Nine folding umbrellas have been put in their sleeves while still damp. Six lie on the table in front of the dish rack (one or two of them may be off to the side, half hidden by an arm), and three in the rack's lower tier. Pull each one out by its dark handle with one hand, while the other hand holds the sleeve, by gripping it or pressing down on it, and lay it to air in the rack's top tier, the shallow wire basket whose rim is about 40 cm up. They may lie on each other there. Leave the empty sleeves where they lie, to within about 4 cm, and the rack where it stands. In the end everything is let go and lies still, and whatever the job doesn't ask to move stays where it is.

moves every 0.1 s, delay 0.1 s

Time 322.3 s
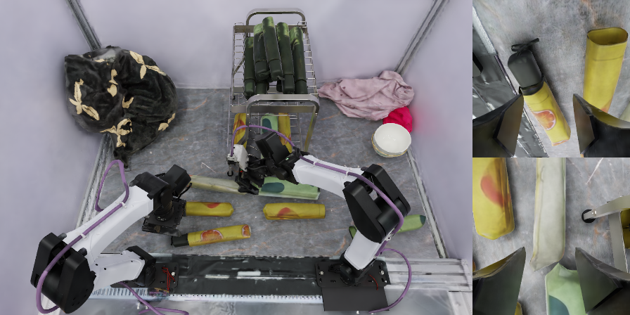C559 R499723359424564510514502599058 L452724323489599501515500599057

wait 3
R497508500
R493516500500501500500
R491524501
R490532503
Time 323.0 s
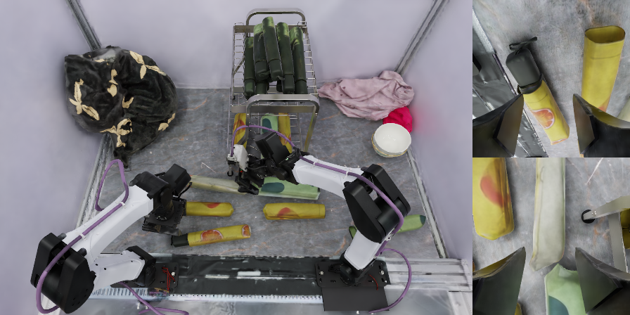C559 R499723359424564510514501599058 L452723323489599502515500599057

R488538502
R488538501
R490527501
R491521503
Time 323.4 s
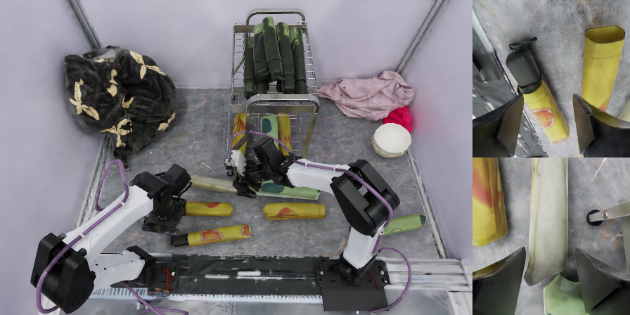C559 R497732359425565509514502599058 L452723323489599502515500599057

R491519503
R492519502
R494521500
R497521497498502498500
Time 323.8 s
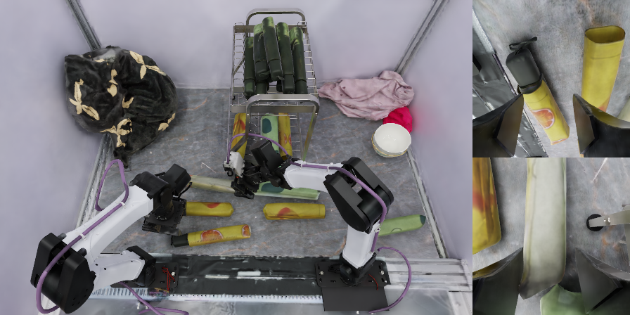C559 R495735360424564511514501599058 L452723323489599502515500599057

R499520497497502498500
R501521495497502497500
R502521494496502497500
R503522494496502496500
